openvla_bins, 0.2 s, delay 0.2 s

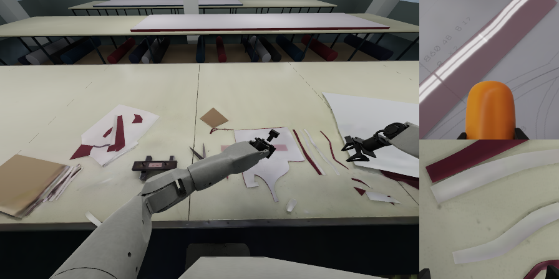R 745 84 732, -25 55 80, 25 -76 60, 66. L 321 48 771, 50 5 86, 70 56 -44, 26. Base. Head 0 51. Camera 772, 0 -63 -78

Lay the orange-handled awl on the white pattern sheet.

128 128 128 128 128 128 190 127 155 154 124 128 130 0 128 128 128 128 128
